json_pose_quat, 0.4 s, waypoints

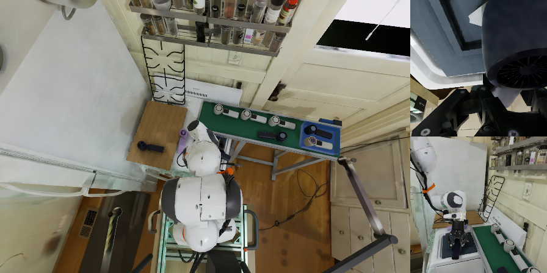R 375 -79 53, -21 -47 -86, 92 -40 -1, 39. Camera 132 -7 1152, 31 3 -95, 6 -100 -1
{"arm": {"position": [0.375, -0.079, 0.053], "rotation": [0.143, 0.805, 0.530, -0.225], "gripper": 0.039}}

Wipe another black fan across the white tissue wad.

{"arm": {"position": [0.423, -0.081, 0.056], "rotation": [0.163, 0.795, 0.530, -0.248], "gripper": 0.000}}
